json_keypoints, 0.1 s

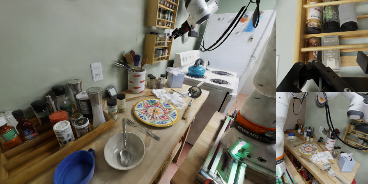R 648 -397 406, 80 -3 -60, 6 100 2, 65. Camera 88 566 408, 63 -63 -46, -69 -72 4
{"arm": {"points": [552.0, -393.2, 478.0, 645.0, -439.8, 404.6, 650.3, -354.9, 406.7]}}

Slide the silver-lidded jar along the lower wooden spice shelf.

{"arm": {"points": [560.7, -395.3, 476.1, 654.8, -443.4, 405.2, 660.0, -359.2, 405.4]}}
